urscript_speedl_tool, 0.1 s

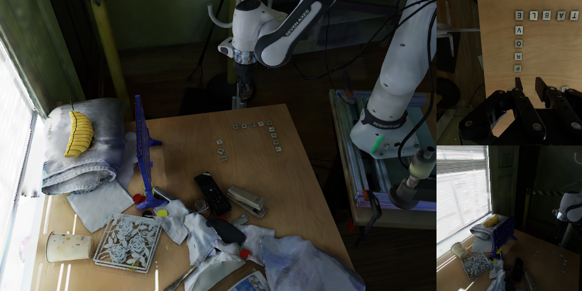R 86 865 957, 1 100 0, 17 0 -99, 28. Camera 1020, 0 76 65, 100 0 0

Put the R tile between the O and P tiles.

halt
